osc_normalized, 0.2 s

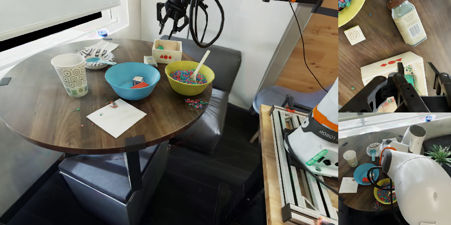R 600 -154 137, 29 8 -95, 95 10 29, 37. Camera 342 534 359, 22 -73 -65, -93 -36 9

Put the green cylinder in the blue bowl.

[0.016, -0.184, -0.021, -0.009, -0.053, 0.071, 0.16]
